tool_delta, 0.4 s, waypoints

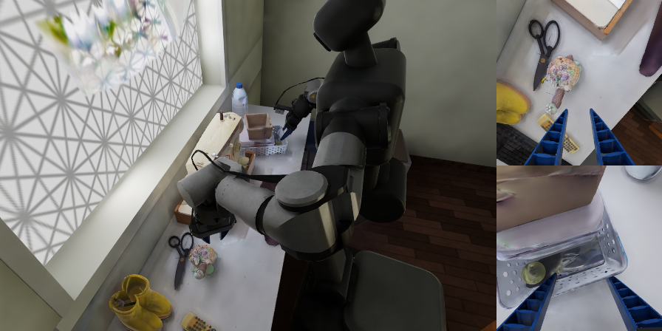R 178 843 1207, -45 89 8, 17 0 99, 71. L -96 715 490, -6 99 16, 93 0 36, 31. Camera 901, 0 66 75, 100 0 0

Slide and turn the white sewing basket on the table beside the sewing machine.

R483512495503498493499 L500500500500500500499
